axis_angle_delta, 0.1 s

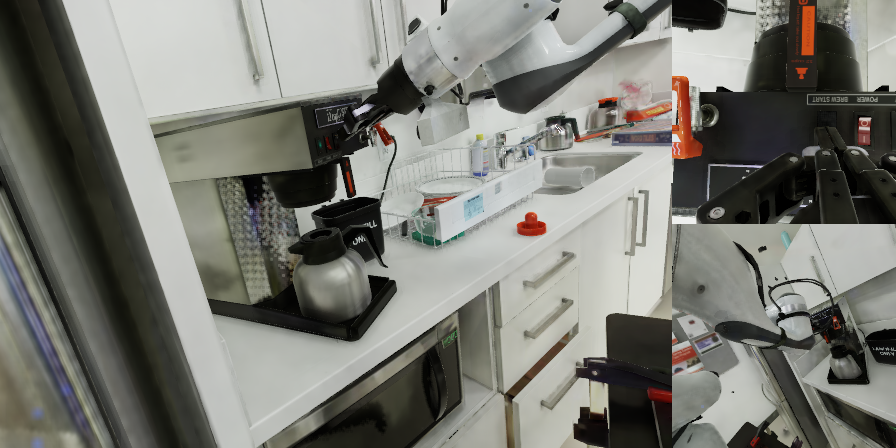R 564 -210 379, 90 -10 -41, 11 99 -1, 0. Camera 222 349 418, 56 -78 -29, -83 -53 -18

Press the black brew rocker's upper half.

position: 0.8 -0.2 -0.4; rotation: 0.46 0.81 -0.36 0.7; gripper: 0.0
